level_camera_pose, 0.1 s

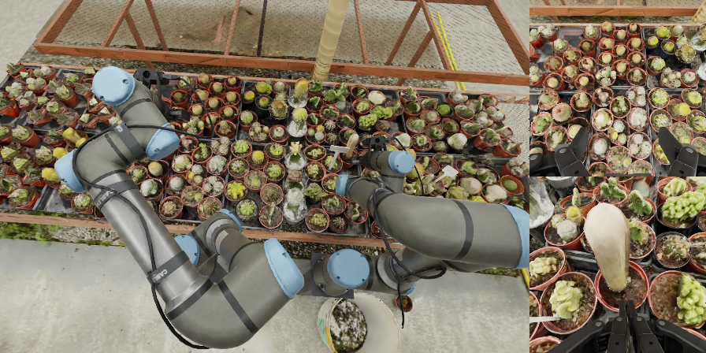R 429 951 585, -9 82 56, 99 0 15, 5. L -286 634 532, 3 87 49, 100 0 -6, 88. Camera 1767, 2 89 46, 100 -2 0
R607738396491582556599500515005 L428659383503587549600500494088

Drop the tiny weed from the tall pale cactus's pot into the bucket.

R612726389491582557599500515000
